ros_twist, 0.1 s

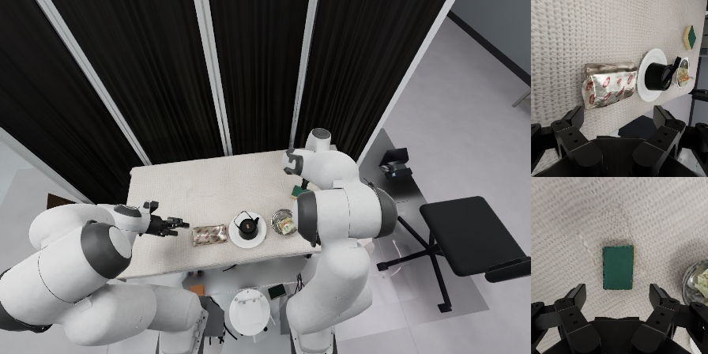R 540 -273 143, 0 1 -100, -93 37 0, 76. L 311 279 126, 10 -70 -71, 10 -71 70, 85. Camera -81 -47 1133, 55 -3 -84, -2 -100 2

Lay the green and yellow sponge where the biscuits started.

right_twist: {linear: {x: 0.000, y: 0.000, z: 0.000}, angular: {x: 0.00, y: 0.00, z: 0.00}}
right_gripper: {position: 0.076}
left_twist: {linear: {x: 0.000, y: -0.003, z: 0.002}, angular: {x: 0.00, y: 0.00, z: 0.00}}
left_gripper: {position: 0.085}
